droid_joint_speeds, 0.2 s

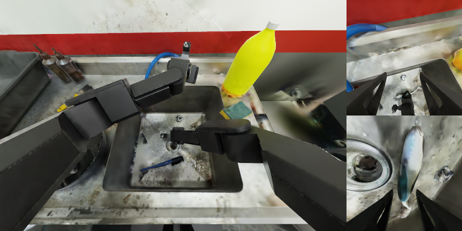R joints -38 -2 107 -37 -24 3 49, 501 -23 25, 36 -19 -91, 93 0 37, 50. L joints 52 -9 -71 85 42 52 -58, 660 -27 388, 66 -17 -74, -26 -97 0, 75. Torso joints 60. Base. Camera 219 23 768, 50 0 -86, 0 -100 0

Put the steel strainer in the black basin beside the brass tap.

[0.00, -0.01, 0.00, 0.01, 0.00, 0.00, 0.00, 0.49, -0.01, 0.00, 0.00, 0.00, 0.00, 0.00, 0.00, 0.24, 0.000, 0.000, 0.000, 0.00]
